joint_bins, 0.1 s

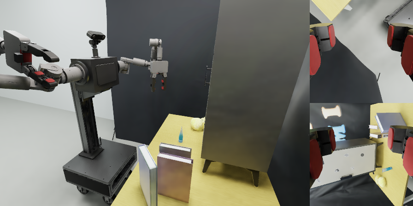R joints 138 26 158 112 135 -117 -37, 252 -502 600, 93 0 -38, -38 2 -93, 106. L joints -165 -61 132 -101 -85 132 -23, 455 420 304, -2 -3 -100, -69 -72 4, 106. Torso joints 578. Base. Head 0 34. Camera 948 -999 707, -33 88 -34, 94 35 0

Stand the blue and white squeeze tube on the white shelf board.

128 128 128 128 128 128 128 255 128 128 128 128 128 128 128 255 128 130 131 128 128 128
